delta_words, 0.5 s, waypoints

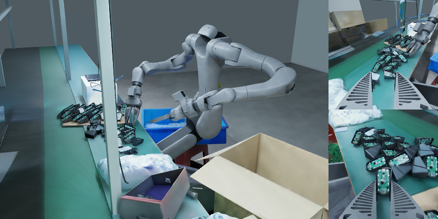R -211 792 1928, -14 77 -63, -98 0 21, 36. L -39 646 1614, -79 46 41, 52 13 85, 63. Camera 818, 0 34 94, 100 0 0

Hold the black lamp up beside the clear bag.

R right 7 up 72 away 8 ccw 1 close 10 L near 1 tipaway 0 open 1
